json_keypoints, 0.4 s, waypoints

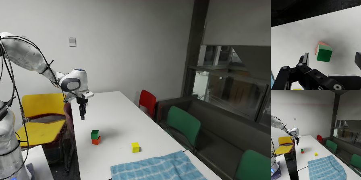R 418 115 239, 2 3 -100, 46 88 4, 88. Camera 88 -798 749, 63 71 -31, 76 -65 4
{"arm": {"points": [415.6, 110.8, 358.7, 393.0, 66.9, 236.8, 443.0, 162.1, 240.8]}}

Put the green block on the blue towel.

{"arm": {"points": [482.8, 83.5, 227.8, 447.8, 43.1, 107.6, 516.6, 125.9, 108.0]}}
